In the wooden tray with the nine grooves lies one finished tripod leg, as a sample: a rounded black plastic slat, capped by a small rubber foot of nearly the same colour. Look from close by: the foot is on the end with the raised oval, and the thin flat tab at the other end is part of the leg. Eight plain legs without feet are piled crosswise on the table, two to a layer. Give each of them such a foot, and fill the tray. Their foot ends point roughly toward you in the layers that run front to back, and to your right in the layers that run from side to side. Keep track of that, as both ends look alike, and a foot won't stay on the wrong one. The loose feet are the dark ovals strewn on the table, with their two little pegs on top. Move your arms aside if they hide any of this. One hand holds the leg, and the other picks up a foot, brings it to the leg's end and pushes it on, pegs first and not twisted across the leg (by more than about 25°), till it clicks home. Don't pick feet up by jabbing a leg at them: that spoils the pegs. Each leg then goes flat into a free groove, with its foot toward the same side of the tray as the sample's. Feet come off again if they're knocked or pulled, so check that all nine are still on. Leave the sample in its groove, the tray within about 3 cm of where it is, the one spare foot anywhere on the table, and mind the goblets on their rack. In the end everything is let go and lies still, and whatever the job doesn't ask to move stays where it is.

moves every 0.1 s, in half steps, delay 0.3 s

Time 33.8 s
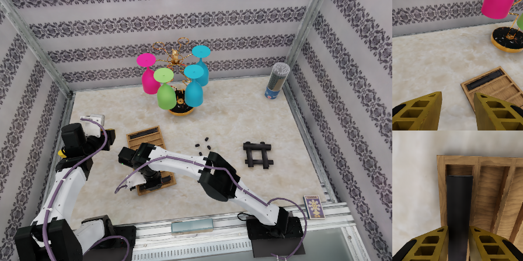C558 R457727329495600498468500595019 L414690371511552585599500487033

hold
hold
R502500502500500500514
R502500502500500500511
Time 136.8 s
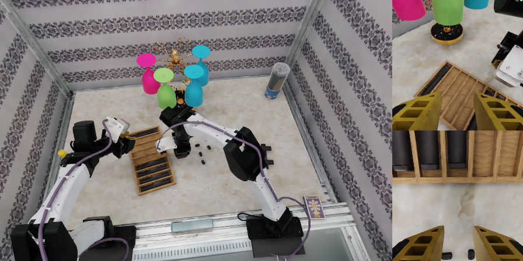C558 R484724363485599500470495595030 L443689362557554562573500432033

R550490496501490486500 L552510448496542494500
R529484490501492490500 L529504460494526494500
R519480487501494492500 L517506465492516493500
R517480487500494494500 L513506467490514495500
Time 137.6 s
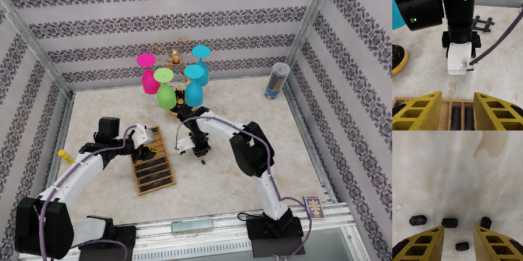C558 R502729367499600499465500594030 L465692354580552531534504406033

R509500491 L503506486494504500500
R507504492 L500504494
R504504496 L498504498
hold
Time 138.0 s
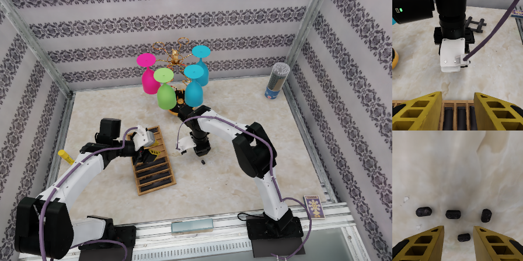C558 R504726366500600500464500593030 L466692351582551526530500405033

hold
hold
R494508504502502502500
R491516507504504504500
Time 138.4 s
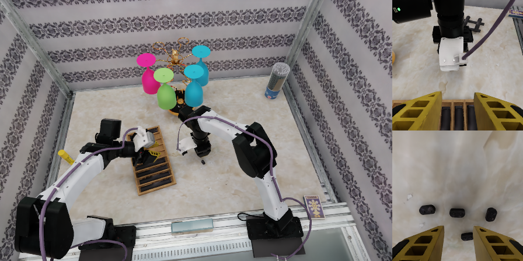C558 R505727365502600499464502593030 L466692350582552524529499404033

R494528504502506504500
R494538504502506504500
R491534507504506504500
R489530509504506504500
R489524511504506504500
R489520511504506504500
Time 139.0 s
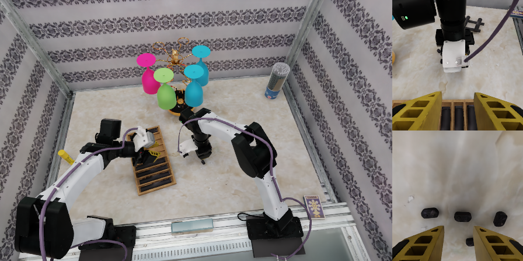C558 R506730364503600497464503593030 L466693350582552524529499404033

R491518511502506502500
R489518509502506502500
R489516509502506502500
R491516509502506502500
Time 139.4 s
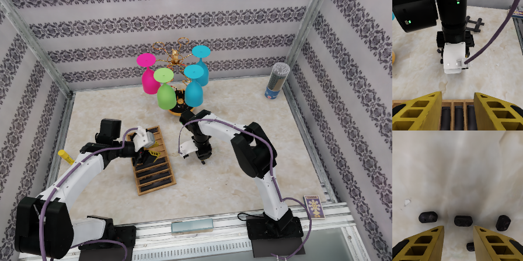C558 R506731364502600498464503593030 L466693350582552524529499404033

R491516509
R494516506
R496516504
R500512502
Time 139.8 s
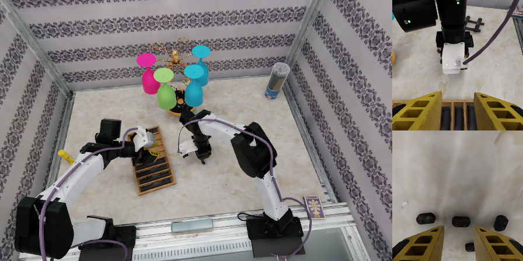C558 R505731364501600499466501594030 L466693350582552524529499404033

R500504502
hold
hold
hold
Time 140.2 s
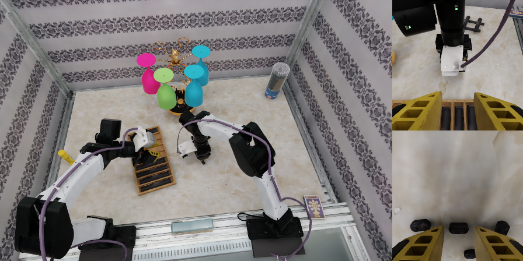C558 R505733365502600499467502594030 L466693350582552524529499404033

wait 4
R498498500500498500482
R498498500500498500482
R500500500500498500490
R502500498500500500494
R502500498500500500494
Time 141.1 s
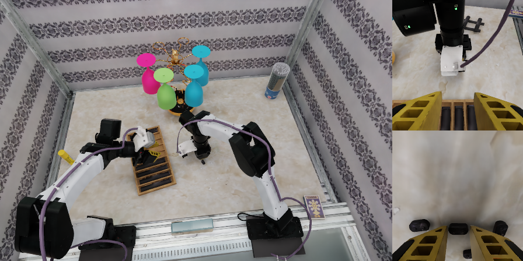C558 R505733365501600499467501594020 L466693350582552524529499404033

R502500498500500500494
R502500498500498500504
hold
R503490492496500500500
R503478488494500500500
R484452497499506514500
R465424509504514528500
R453402510506540551500
R447378512508564571500
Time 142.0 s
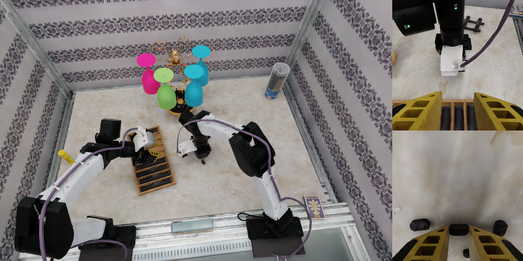C558 R505733365501600499467501594018 L466693350582552524529499404033

R453372508501588588500
R460380501490600598500
R456390499476600606500
R448390498469596616500
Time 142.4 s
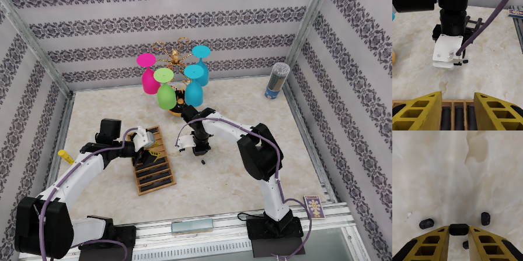C558 R501723365483599502485495599018 L466693350582552524529499404033

R444378500460584623500 L514502503500504498500
R446366500454572629500 L528502506502510498500
R450352496447552632500 L558508509502522498500
R457346489443536634500 L583510513504532498500
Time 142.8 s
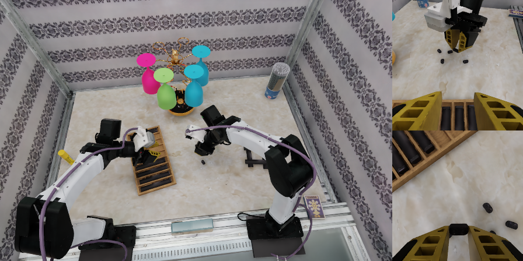C558 R501714361447584510536511593018 L466693350582552525529499404033

R466356473434516625500 L597502520508534499500
R475362462428498619500 L599498522510530497500
R481394460414488598500 L581490514508520497500
R487434461397480580500 L563488509504512496500
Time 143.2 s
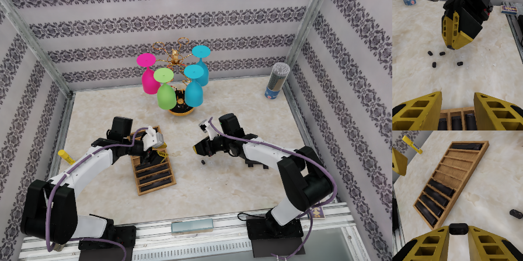C558 R497705359415550515547560565018 L475697351584553514518497402033

R495468463401478556500 L540486505502504496500
R499478468415478539500 L528486506
R500460476452482528500 L515488507
R503454482482488521500 L511490507
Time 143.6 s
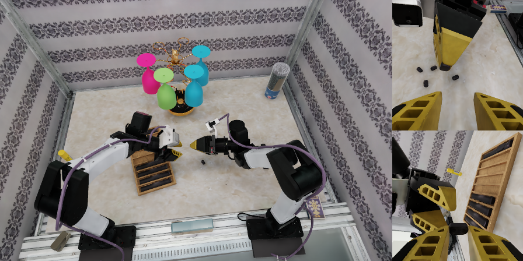C558 R494699356401516506517595526018 L487699352585553504506500400033

R505458486501492514500 L508490505
R505470488505494510500 L508492505
R507478490507494509500 L508492503
R507480492508496507500 L508492503
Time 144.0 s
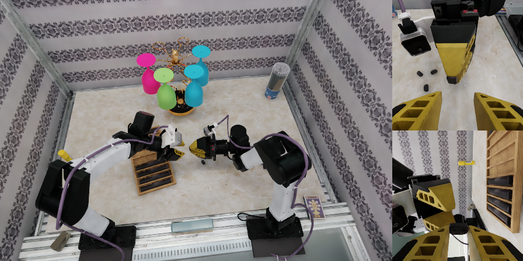C558 R494698354400505498505600495018 L489698353585552505505501400033

R505486492508498505500 L506492504
R502492494506498502500 L504494504
R502494496 L502496502
R500494498
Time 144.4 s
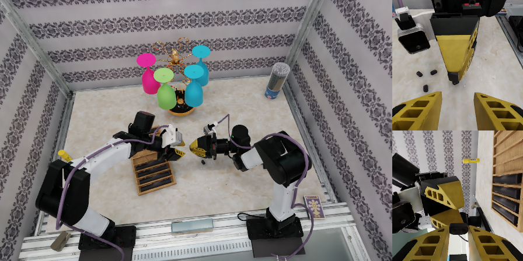C558 R494696353400502496502600495018 L490698353585552505506500400033

hold
hold
hold
L506498502
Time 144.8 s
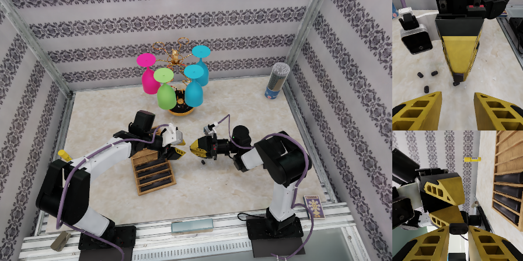C558 R494695353400501495501600497018 L490697353586551505506499400033

L512498505
L520498504
L524502502
L520502500
L514502503
L506500504
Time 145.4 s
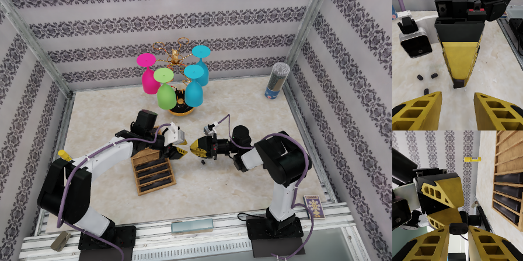C558 R494695353400501495501600497018 L492697353586551505506500400033

L502500506
L500500504
hold
hold
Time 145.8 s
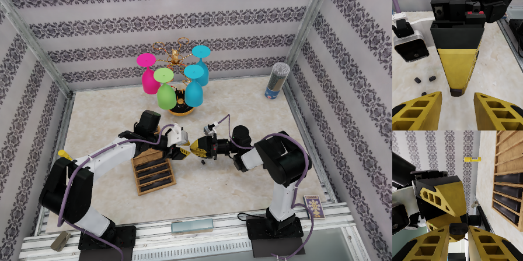C558 R494695353400501495501600497018 L494697353586551504506499400033

L500500502500500500473
L500500502500500500473
L500500502500500500488
hold
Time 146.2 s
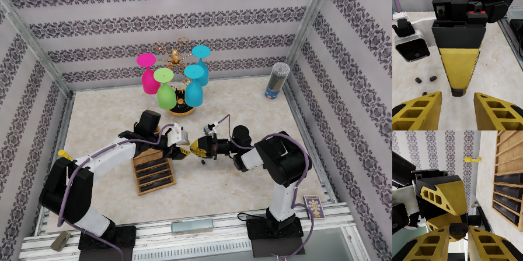C558 R494695353400501495501600498018 L494697353586551505506499400026

hold
hold
hold
hold
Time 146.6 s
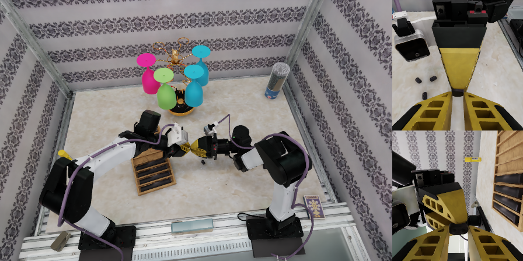C558 R494695353400501495501600498018 L494697353586551505506499400010

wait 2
R500500500500500500520
R500500500500500500520
R500500500500500500513
L498502498
L498504496
L498504496
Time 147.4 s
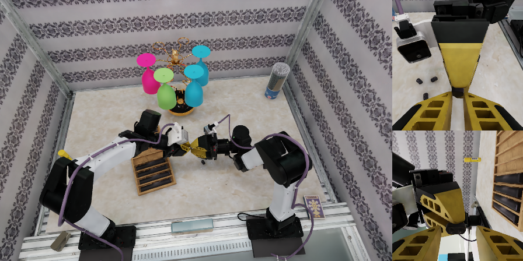C558 R494695353400501495502600497036 L495697354586551505506500400010

R506504498498498500500 L492498493498502500500
R514508495496496500500 L485492491496504498500
R534530501489504491500 L474472498499498490500
R554550508479512484500 L465450505500494480500
R578558506498522474500 L456440505483478467500
R594558499519528463500 L450440494465466455500
R607552488550526450500 L450452478440460445500
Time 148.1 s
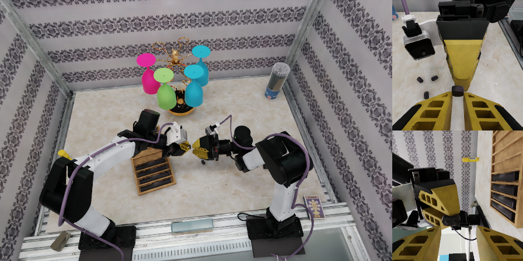C558 R497697353400503497504600494036 L493696355586551506508499400010

R614554483571524437500 L452458476423458438500
R616560479578510422500 L454456476411462431500
R616570475577498412500 L454450476407468429500
R616574475572478403500 L452450474401474428500
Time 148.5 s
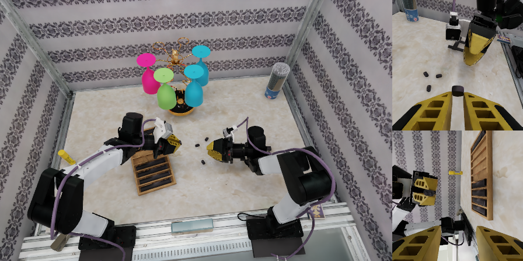C558 R512700353403518514519598507036 L484692355592537517526477406010

R620564479570464399500 L448452472399480428500
R622556481566440399500 L450472472393486433500
R624554478560424398500 L452494476384490439500
R626558476552402406500 L464506479401494452500
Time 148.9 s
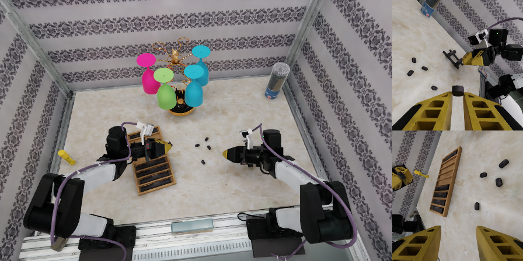C558 R530706352416544531554574541036 L476691353595517526529427438010

R630570476541384413500 L475500480425498464500
R626574482532374426500 L487490481458502477500
R619570489529366442500 L493492483479502486500
R593558489521380460500 L495498484490502493500
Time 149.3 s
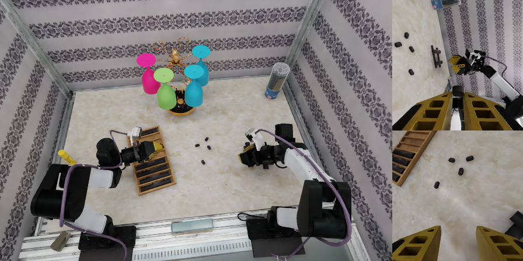C558 R547711354433569529562529572036 L468692353595505530509401488010

R567546487516400475500 L497502484494500498500
R534528477505432488500 L497506484
R508512471496460498500 L497506486
R498504474490480503500 L497502490
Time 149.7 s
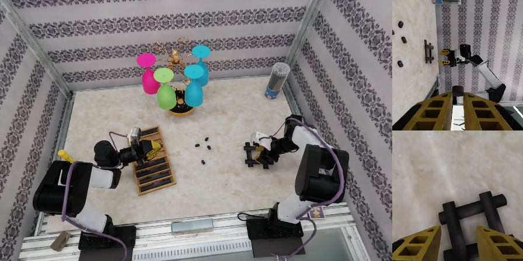C558 R563720357446584511524502597036 L468690352596501529501400500010

R498504480488490505500 L498496494
R497504482486496505500 L498494496
R497504484486498505500 L498492498
R497504484486500505500 L500494500
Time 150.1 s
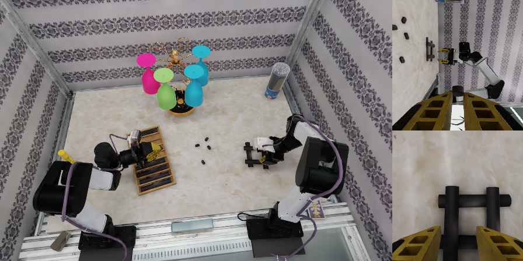C558 R566722356449586505502495600036 L468692351596502529501400504010

R497502486488502505500 L500496500
R497500490492502503500
R498500496
R498500498
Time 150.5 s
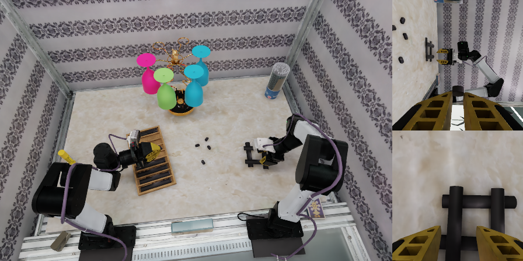C558 R566723355448586501500499600036 L467691350596501529501400503010

hold
hold
R501508510504502500500
R503518518508504499500
